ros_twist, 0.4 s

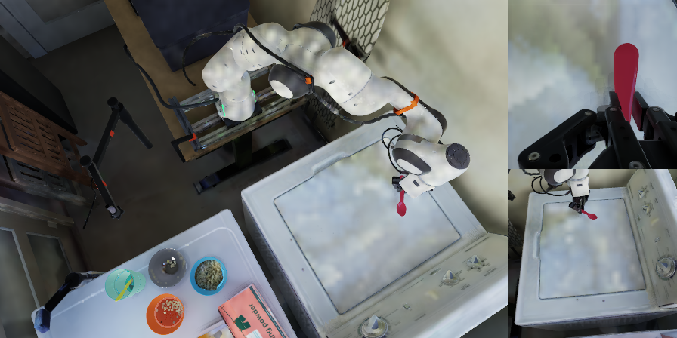R 641 322 36, 1 1 -100, 64 77 1, 19. Camera 636 -267 1158, -26 14 -95, 48 88 0

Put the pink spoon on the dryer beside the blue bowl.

twist: {linear: {x: -0.001, y: 0.001, z: 0.028}, angular: {x: 0.00, y: 0.00, z: 0.00}}
gripper: {position: 0.000}
